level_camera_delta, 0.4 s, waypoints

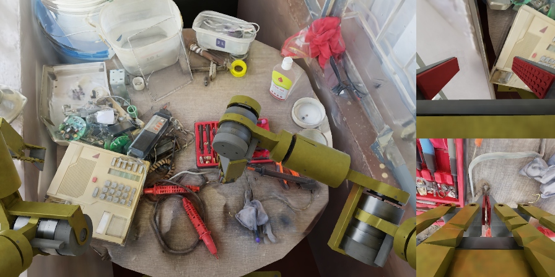R 42 959 363, -7 100 -2, 21 0 -98, 3. L -430 817 334, -1 100 1, 100 1 4, 83. Camera 981, 0 89 45, 100 0 0

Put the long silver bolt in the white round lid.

R546432532506505501497 L500500500
